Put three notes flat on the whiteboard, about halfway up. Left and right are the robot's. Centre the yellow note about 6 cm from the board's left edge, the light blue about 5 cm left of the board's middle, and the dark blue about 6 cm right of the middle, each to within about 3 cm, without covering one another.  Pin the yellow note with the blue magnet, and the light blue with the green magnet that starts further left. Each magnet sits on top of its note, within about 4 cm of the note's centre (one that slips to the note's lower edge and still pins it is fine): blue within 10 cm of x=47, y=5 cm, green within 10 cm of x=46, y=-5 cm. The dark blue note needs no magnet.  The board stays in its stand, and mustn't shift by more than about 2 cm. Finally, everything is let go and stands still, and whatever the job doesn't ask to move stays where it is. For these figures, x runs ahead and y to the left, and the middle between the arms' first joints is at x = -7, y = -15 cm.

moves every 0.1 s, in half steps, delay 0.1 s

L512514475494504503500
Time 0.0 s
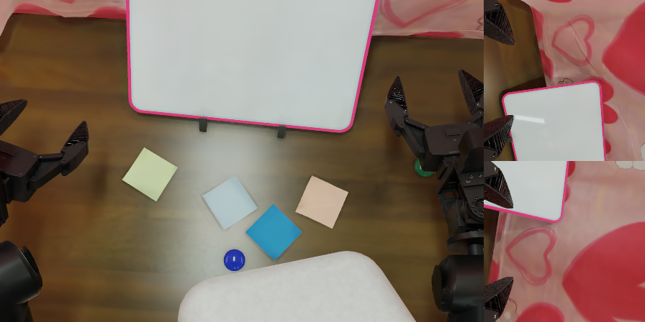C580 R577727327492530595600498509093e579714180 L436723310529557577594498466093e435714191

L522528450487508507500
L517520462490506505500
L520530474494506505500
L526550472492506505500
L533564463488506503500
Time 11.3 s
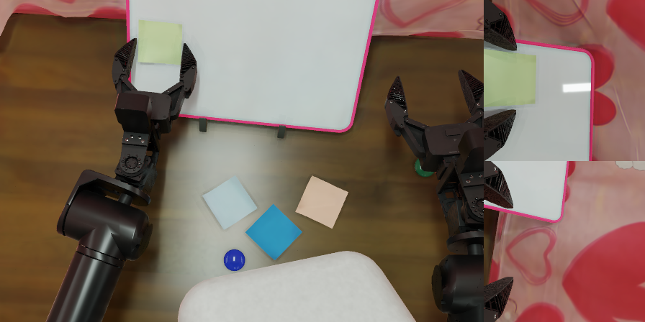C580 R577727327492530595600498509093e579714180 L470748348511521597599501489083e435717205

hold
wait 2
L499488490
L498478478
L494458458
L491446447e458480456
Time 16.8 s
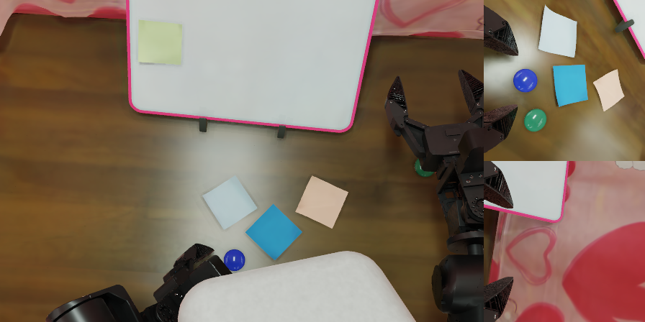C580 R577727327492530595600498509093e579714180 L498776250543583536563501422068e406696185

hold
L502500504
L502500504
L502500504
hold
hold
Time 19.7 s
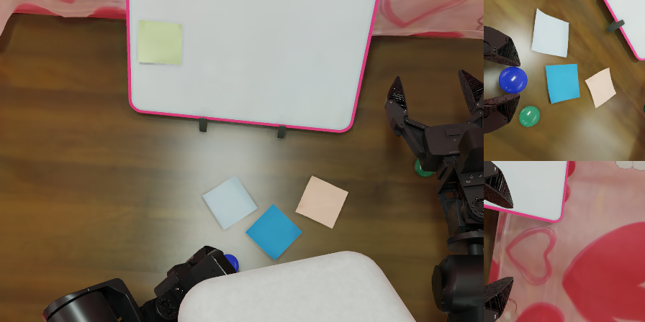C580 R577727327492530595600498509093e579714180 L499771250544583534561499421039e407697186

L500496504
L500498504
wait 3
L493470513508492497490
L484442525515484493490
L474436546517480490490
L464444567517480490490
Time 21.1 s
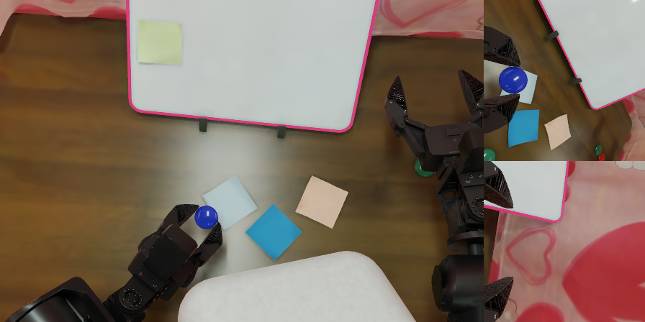C580 R577727327492530595600498509093e579714180 L489751274542567561578507438038e406691177

L475480560511486493490
L475482560510486495490
L476480566511486493490
L476480566513486493490
L476486564511486493490
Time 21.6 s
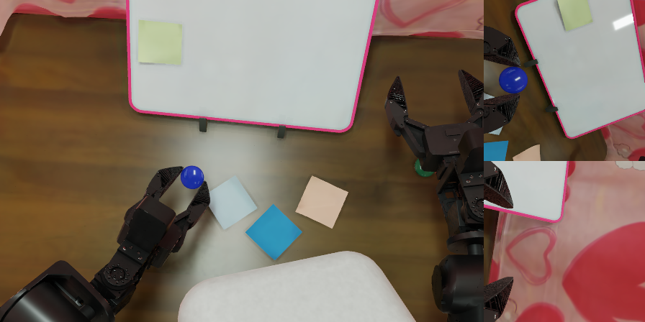C580 R577727327492530595600498509093e579714180 L484746288538558572585509448038e409694177

L478486566511486493490
L478484566512486495490
L478486566511486493490
L478488570513486493490
L478492566511488493490
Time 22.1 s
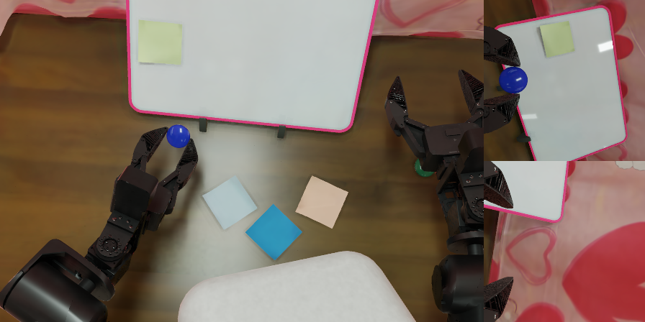C580 R577727327492530595600498509093e579714180 L478742307531547583592508461038e416701181

L480494568511486493490
L480494570511486493490e544536522
L482496566511486493490e544534522
L484500568511486493490
L484506570511486493490
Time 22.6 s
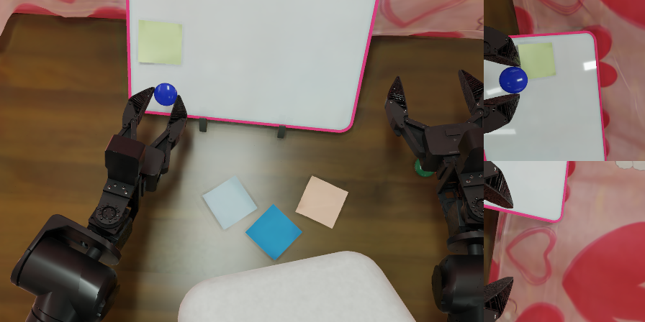C580 R577727327492530595600498509093e579714180 L472741324523536591596507473038e424709188

L486506568511488493490
L488514567513486493490
L490520569515484491490
L498524548509488493490
L499524538506492495490e507510537
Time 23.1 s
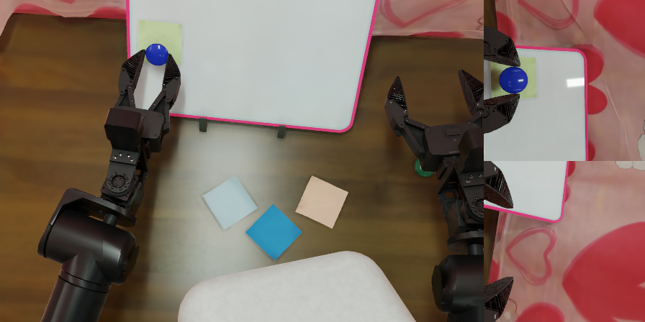C580 R577727327492530595600498509093e579714180 L469744341513523596599503486038e432715197

L501524538506492495490e502508542
L502524528
L505518516
L505506508500500498514
L506502501500500498511e491498507
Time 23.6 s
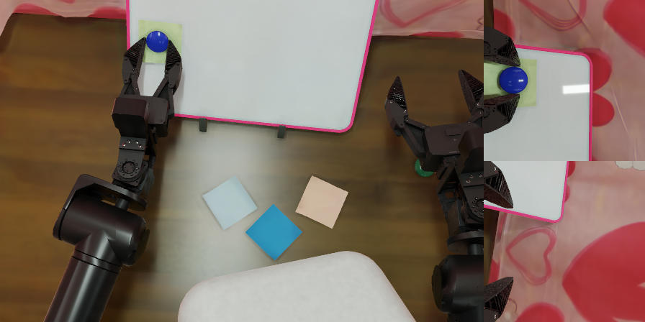C580 R577727327492530595600498509093e579714180 L468748347510521597599502490040e434716203

L506500499500502500509e488498505
hold
hold
hold
hold
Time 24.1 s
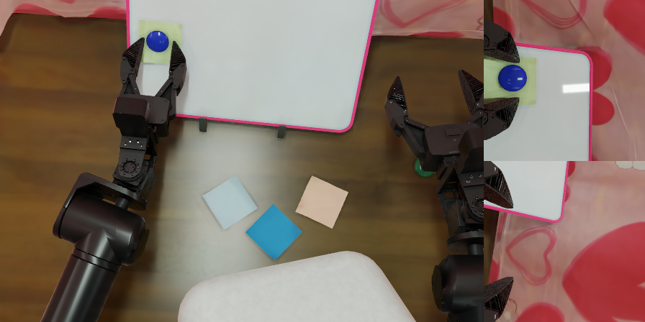C580 R577727327492530595600498509093e579714180 L469748346510521597599502489049e432716203

L499490490
L498478478
L494458460
L493446446
L495462464e473484470
L497488488e483492493
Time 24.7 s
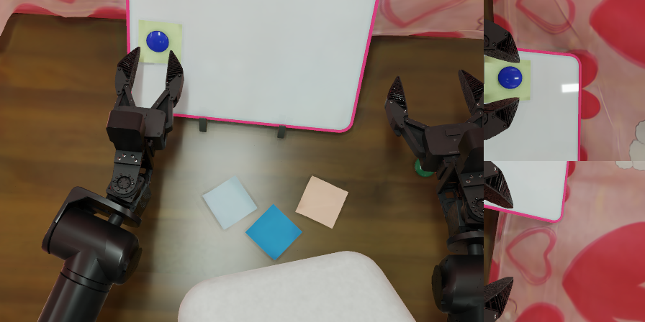C580 R577727327492530595600498509093e579714180 L468739338510521597599502489049e429714197

hold
hold
hold
hold
L505498469494508503540
L511496439488516505540
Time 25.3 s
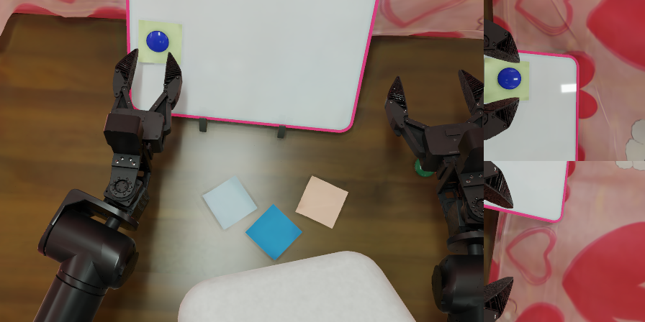C580 R577727327492530595600498509093e579714180 L469739337511522597599502488053e426712196

L506494451492514505534
L510506453493514507516
L515520440487520509506
L519520438485522509500
L515520442487520509500e468470477
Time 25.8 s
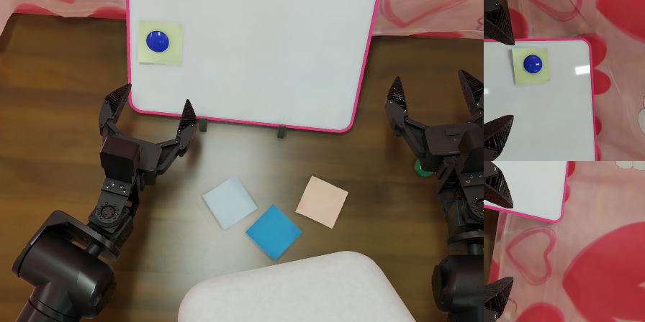C580 R577727327492530595600498509093e579714180 L472741323524533591596506472093e416705189

L521526438487522509500e472472478
L517528440487520509500
L519528442487520509500
L521532442487522509500
L521532444487522507500
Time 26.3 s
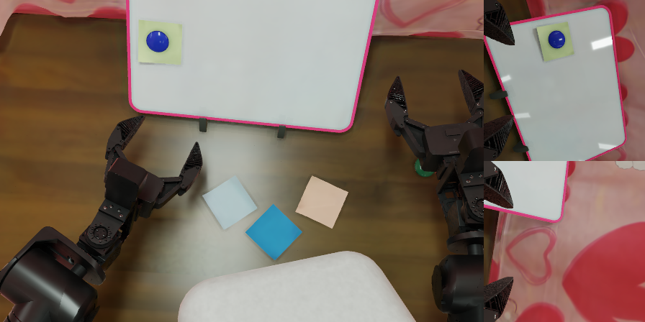C580 R577727327492530595600498509093e579714180 L477748308538545581588509454093e408698186

L523536444485522507500
L525538442485522509500
L525534446487522509500
L527536447487522507500
L527540447487522507500e493498515
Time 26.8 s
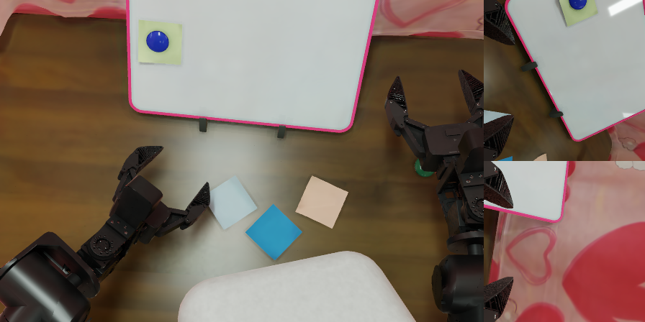C580 R577727327492530595600498509093e579714180 L483757293548558565577507437093e402693188

L526538452487520509500e495502514
L528542455487520509500
L531540461487522507500
L527542463487520507500
L516524478492512505500
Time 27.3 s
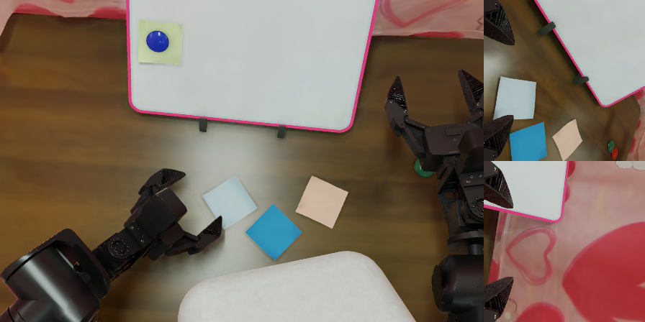C580 R577727327492530595600498509093e579714180 L490768281554569548563504423093e400694194

L517522488496510502500
L517526492496508504500
L518526494494506503500
L520518496496506500500
L512514497498504502500
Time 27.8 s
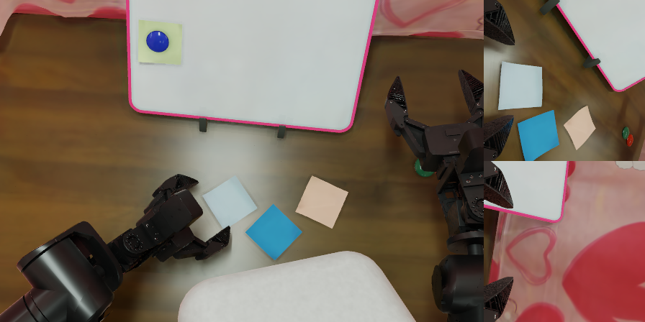C580 R577727327492530595600498509093e579714180 L494774278555573540557502418093e402697199

L512512495498504500500
L510510497498504500500
L508508499
L510508499498502500500
L510510497496502500500
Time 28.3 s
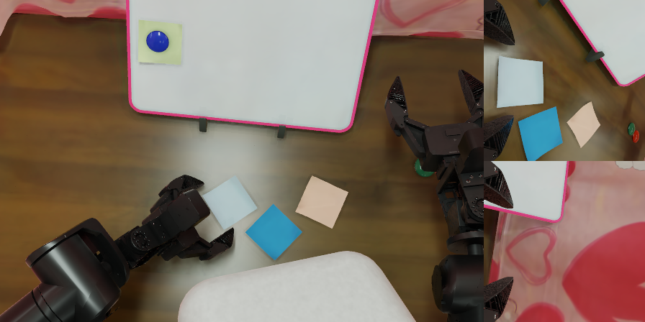C580 R577727327492530595600498509093e579714180 L496777278556574537554501416093e403699201

L508506499
L506502499
hold
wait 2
L513516511
L524530518500502502500
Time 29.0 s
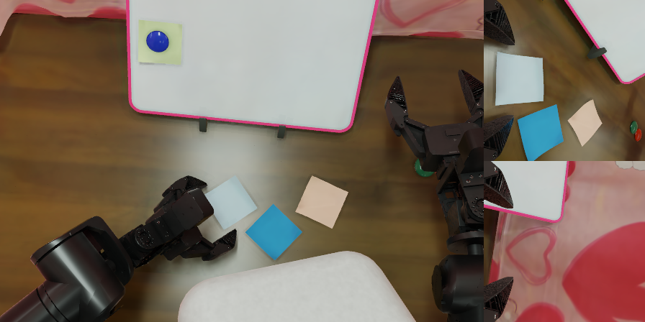C580 R577727327492530595600498509093e579714180 L497779278556575536554500416093e404700202

L521524514
L515514507
L506506503
L504502502
L502500502500500498490
